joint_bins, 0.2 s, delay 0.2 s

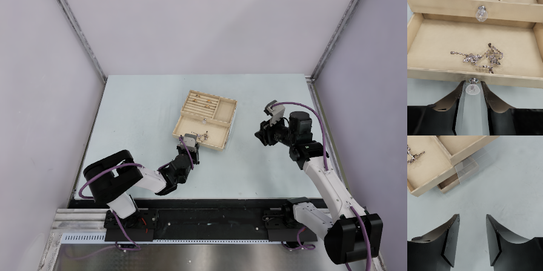R joints 9 56 41 -16 -24 -13, 293 -196 187, 71 53 -47, 60 -80 0, 36. L joints -56 93 21 59 -40 -12, 285 61 92, 95 -28 -17, -27 -96 6, 18. Camera -181 14 952, 51 1 -86, 0 -100 -1

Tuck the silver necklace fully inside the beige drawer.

159 174 176 99 141 129 107 128 128 128 128 128 128 0
